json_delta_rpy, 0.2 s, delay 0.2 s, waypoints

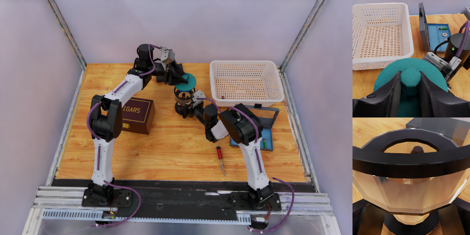R 460 -14 52, 77 64 -3, 64 -77 0, 65. L 462 -16 235, -9 -99 -6, -100 9 1, 24. Camera -167 0 976, 50 3 -86, 2 -100 -2

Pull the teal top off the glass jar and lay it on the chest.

{"right": {"position": {"x": -0.2, "y": 0.0, "z": 7.1}, "rotation": {"roll": 0.0, "pitch": -0.4, "yaw": 0.0}, "grip": 0.28}, "left": {"position": {"x": 0.7, "y": 0.1, "z": 10.3}, "rotation": {"roll": 0.0, "pitch": 0.3, "yaw": 0.3}, "grip": 0.00}}
